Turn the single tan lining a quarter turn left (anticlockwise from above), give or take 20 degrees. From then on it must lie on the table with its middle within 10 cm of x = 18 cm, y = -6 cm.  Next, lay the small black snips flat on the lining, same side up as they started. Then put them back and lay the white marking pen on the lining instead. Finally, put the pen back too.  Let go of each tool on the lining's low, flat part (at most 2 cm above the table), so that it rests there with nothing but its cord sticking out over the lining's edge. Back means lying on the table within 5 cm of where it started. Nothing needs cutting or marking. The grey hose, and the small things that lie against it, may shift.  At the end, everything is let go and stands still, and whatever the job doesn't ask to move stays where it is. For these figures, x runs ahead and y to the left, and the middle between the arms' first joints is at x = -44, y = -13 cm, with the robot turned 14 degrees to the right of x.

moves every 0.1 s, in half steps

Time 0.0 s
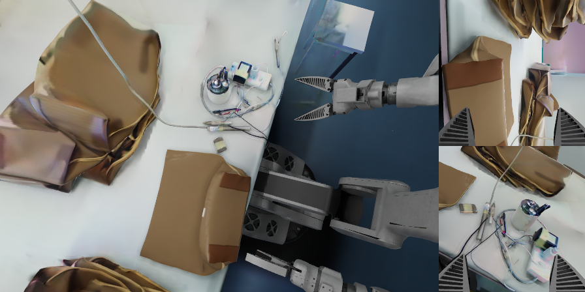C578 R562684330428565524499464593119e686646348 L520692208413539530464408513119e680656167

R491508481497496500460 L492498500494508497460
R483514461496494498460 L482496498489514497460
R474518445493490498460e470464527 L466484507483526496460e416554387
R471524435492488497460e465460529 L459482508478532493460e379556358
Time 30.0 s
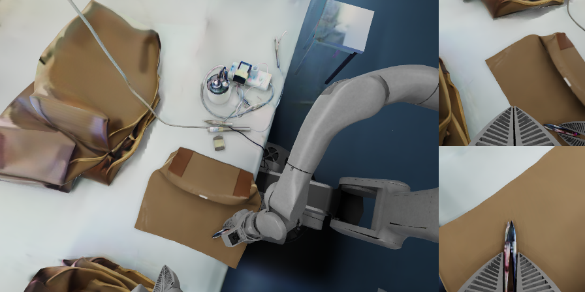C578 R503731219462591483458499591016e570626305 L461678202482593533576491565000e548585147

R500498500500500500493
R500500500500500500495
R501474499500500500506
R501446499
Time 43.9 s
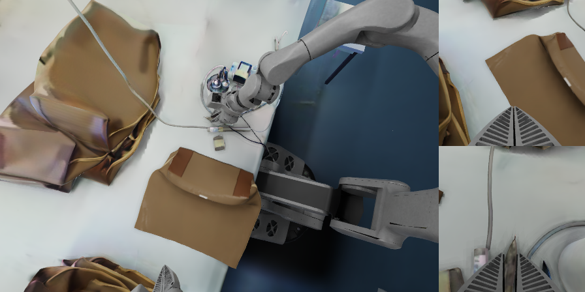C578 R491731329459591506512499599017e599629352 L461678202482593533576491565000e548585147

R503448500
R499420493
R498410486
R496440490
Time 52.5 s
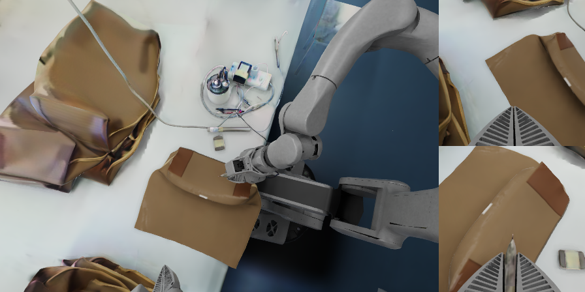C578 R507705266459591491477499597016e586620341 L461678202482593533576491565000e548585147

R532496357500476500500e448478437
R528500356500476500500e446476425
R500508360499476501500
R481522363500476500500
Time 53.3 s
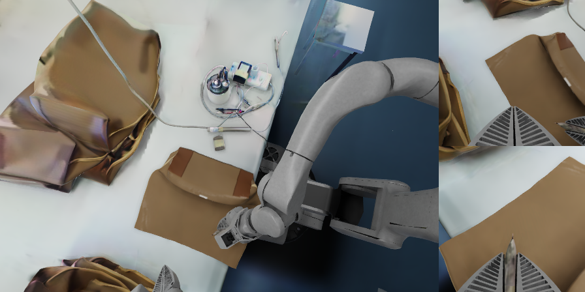C578 R498717220463591480451499587016e570624307 L461678202482593533576491565000e548585147

R494584470
R504568486
R503546494
R502532496
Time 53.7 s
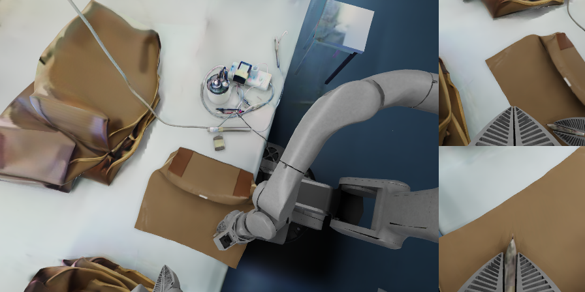C578 R498728217464591479449499586016e570630302 L461678202482593533576491565000e548585147

R500518497e504520496
R499510499e503516497
R499506501
R498506504
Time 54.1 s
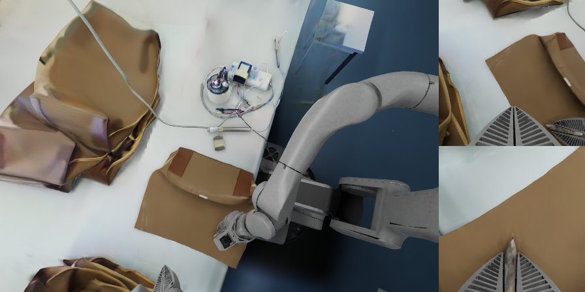C578 R498730217464591479449500586016e570632302 L461678202482593533576491565000e548585147

R499504501
hold
hold
hold
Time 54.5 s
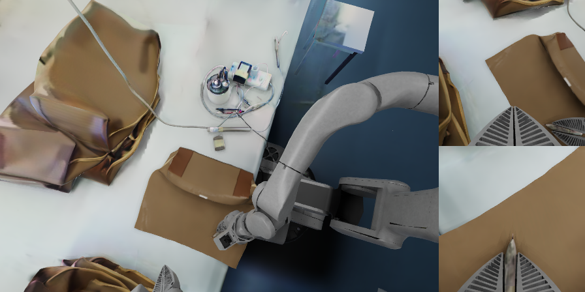C578 R498730217464591479449499586016e570632302 L461678202482593533576491565000e548585147

R500500500500500500526
R500498500500500500526
R503482503500500500516
R507468505
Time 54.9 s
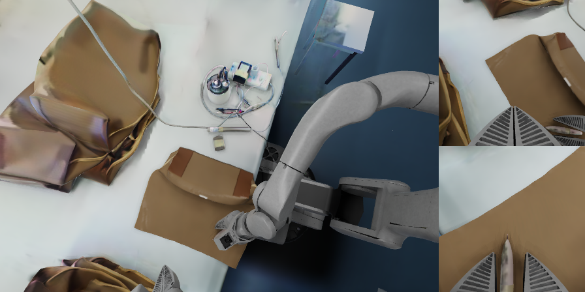C578 R498729217464591479449499586040e570632302 L461678202482593533576491565000e548585147

R508460506
R508460506
R505474506
R503490503
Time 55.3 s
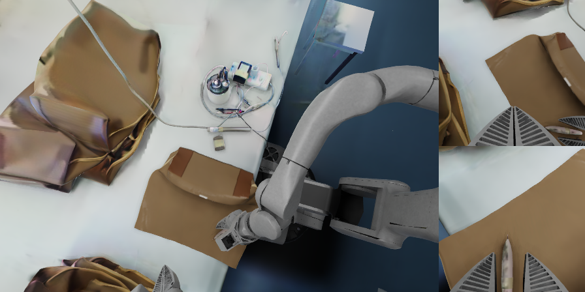C578 R499723218463591479449499586040e570629304 L461678202482593533576491565000e548585147

R503496500
R503498500
R503498500
R503498500
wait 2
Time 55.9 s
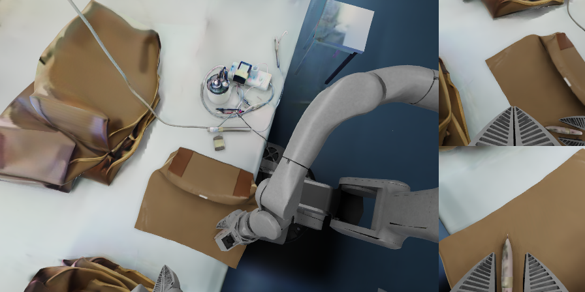C578 R499722218464591479449499586040e570629304 L461678202482593533576491565000e548585147

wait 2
R502514496
R500528492
R499536490
R499536490
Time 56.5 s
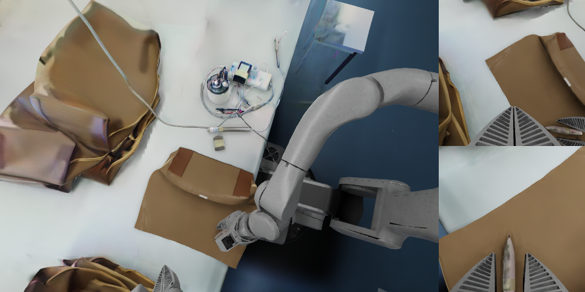C578 R500726217464591479449499586040e570630303 L461678202482593533576491565000e548585147

R500532494
R500528497
R499516499
R499508499
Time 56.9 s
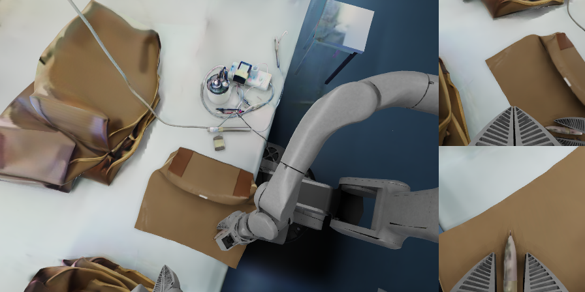C578 R500730217464591479449500586040e571633302 L461678202482593533576491565000e548585147

R497504497
R497504497
R499504499
R499504501
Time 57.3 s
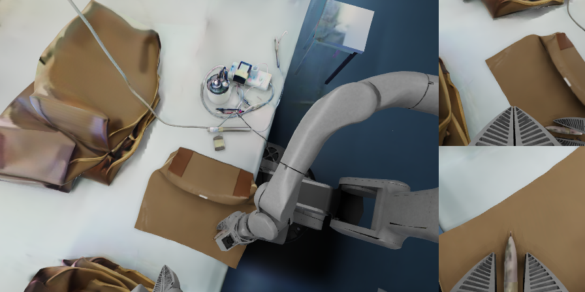C578 R500730216464591479449500586040e571633302 L461678202482593533576491565000e548585147

hold
R500502500500502500495
R500500500500502500495
R500500500500500500491
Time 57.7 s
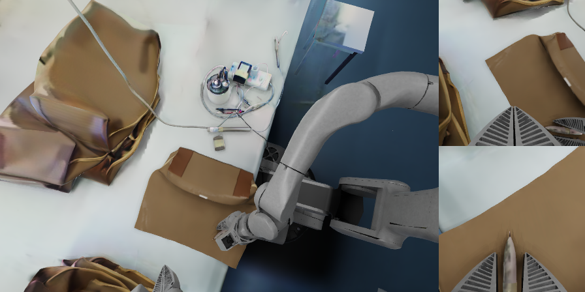C578 R499731216463591480450499586034e571633302 L461678202482593533576491565000e548585147

R501500499500500500491
R501500499500500500491
R500500500500500500491
R500500500500500500491
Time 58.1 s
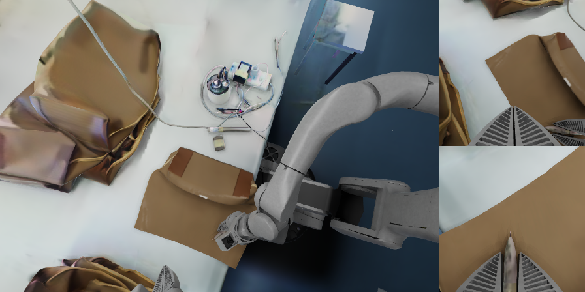C578 R499731216464591479450499586020e571633302 L461678202482593533576491565000e548585147

R500500500500500500491
R500500500500500500492
R500500500500500500493
R500500500500500500495
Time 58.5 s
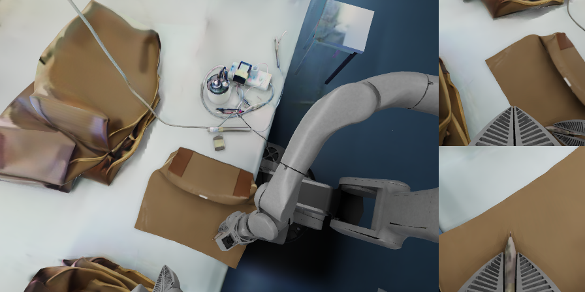C578 R499731216464591479450499586016e571633302 L461678202482593533576491565000e548585147

R500500500500500500495
R500500500500500500506
hold
hold
hold
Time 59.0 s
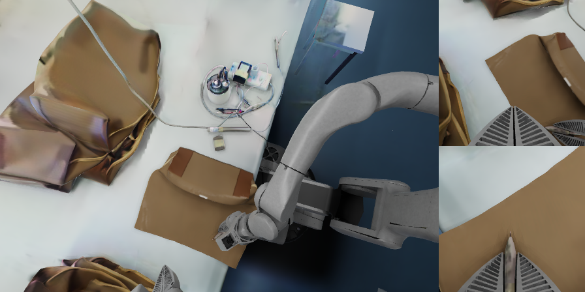C578 R499731216464591479450499586016e571633302 L461678202482593533576491565000e548585147

R503474500
R503448500
R499422511
R500414527
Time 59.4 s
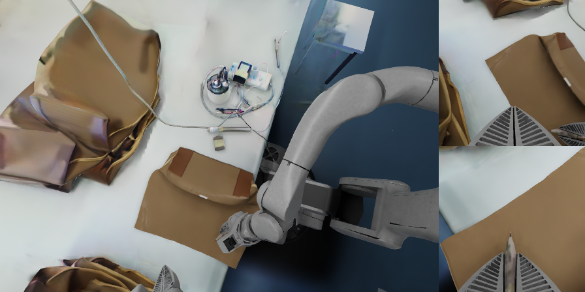C578 R501721217464591479450500586016e570629304 L461678202482593533576491565000e548585147

R498444521
R494478511
R500494503
R500494503
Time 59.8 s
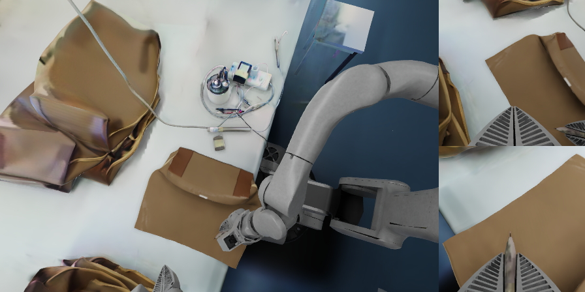C578 R501716219464591479450499586016e570625307 L461678202482593533576491565000e548585147

R499494501
R500496500
R499496499
hold
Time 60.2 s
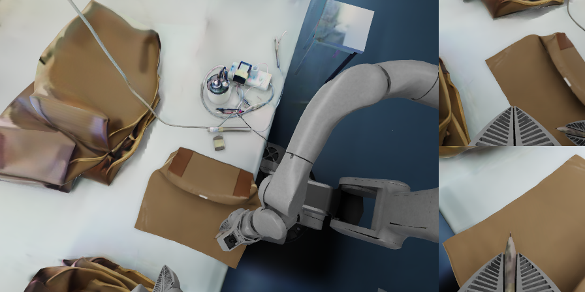C578 R500716219464591480450499586016e570625307 L461678202482593533576491565000e548585147

hold
hold
hold
R509490513500502500500
R521482527500504500500
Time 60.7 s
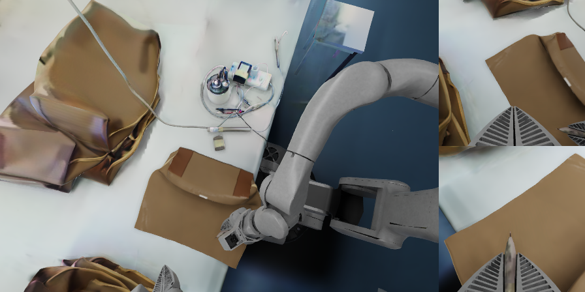C578 R502715220464591480450499586016e570625308 L461678202482593533576491565000e548585147

R530468554500510500500
R539458573499514501500
R529456603500518503500e533456599
R521460627499522501500e546450607
